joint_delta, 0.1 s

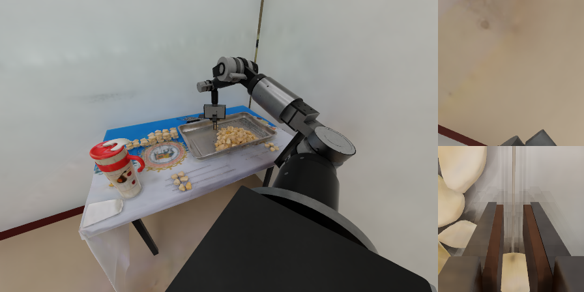R joints 16 66 -88 -36 -9 -70 40, 660 -797 40, 0 0 -100, 86 51 0, 8. L joints -12 52 -54 -99 -124 146 5, 415 539 304, -2 -1 -100, -100 0 2, 74. Torso joints 474. Base. Head -55 36. Camera 105 -46 556, 46 -67 -59, -82 -57 0

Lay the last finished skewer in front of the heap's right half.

R495499501500500505500499 B500500500 E501500
